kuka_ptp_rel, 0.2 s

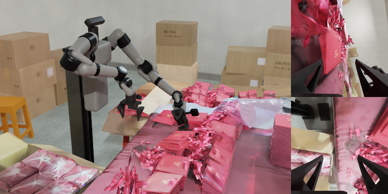R joints -53 74 -75 -141 -7 59 -56, 300 -187 160, -1 -2 -100, 100 -2 -1, 89. L joints -34 9 -35 -43 66 36 -53, 538 -30 87, 25 -96 -15, -32 -22 92, 87. Camera 945 -1637 856, -34 88 -34, 93 36 0

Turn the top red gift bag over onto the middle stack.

L: PTP_REL {A1 0.53, A2 7.65, A3 -4.25, A4 -12.43, A5 10.18, A6 1.18, A7 9.37}
L: GRIP(88.1)
